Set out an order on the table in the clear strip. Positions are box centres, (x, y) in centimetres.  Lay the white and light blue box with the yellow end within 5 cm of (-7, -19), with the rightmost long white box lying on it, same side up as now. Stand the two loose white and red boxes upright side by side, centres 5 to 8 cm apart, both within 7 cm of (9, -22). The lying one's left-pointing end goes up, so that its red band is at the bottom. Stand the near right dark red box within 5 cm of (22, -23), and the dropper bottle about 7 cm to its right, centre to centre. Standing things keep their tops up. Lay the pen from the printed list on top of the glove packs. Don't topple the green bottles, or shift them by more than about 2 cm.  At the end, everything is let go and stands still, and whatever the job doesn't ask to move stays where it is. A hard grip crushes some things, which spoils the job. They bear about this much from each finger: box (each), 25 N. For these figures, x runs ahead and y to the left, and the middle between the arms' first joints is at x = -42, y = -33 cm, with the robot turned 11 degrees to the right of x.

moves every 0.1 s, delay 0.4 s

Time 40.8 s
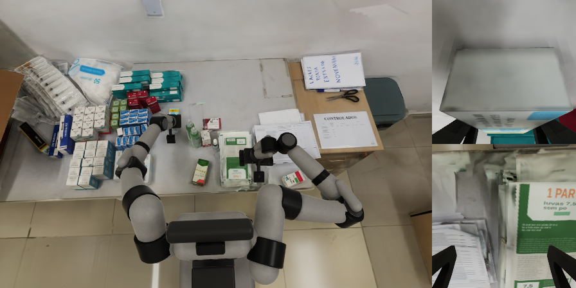C566 R543757339500600500400500499089e604700279 L447788410499585553400499500047e431702312

L500500500500500500495
L500500500500500500495
L500495500500500500507
L500491500
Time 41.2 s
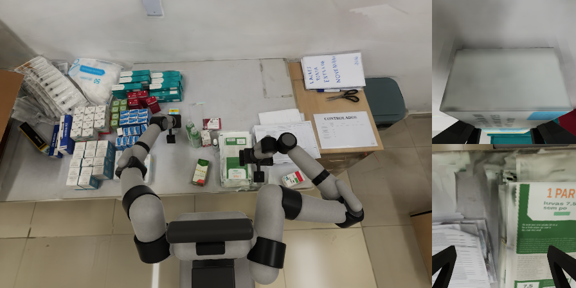C566 R543757339500600500400500499089e604700279 L447788410499585553400499500043e431702312

L500479501
L496470501
L495478502
L494491501
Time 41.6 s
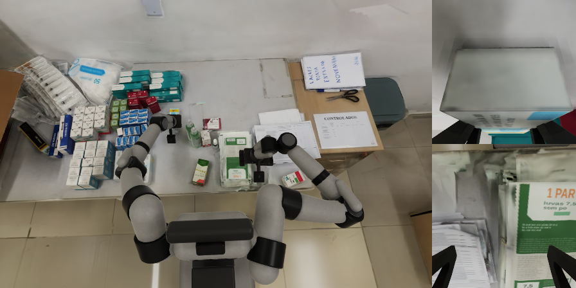C566 R543757339500600500400500499089e604700279 L448788410500585553400500500043e430701312

L496502497
L498504497
L499504497
L499503498
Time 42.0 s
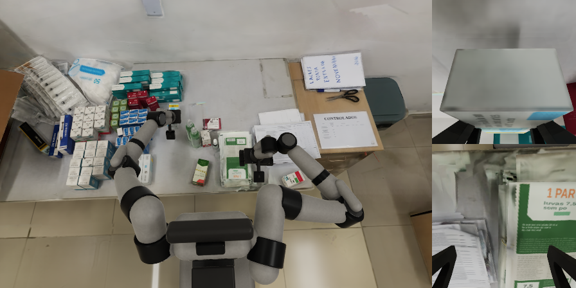C566 R543757339500600500400500499089e604700279 L448778411500584554400500500043e427697311

L498503498
L499502499
hold
hold
hold
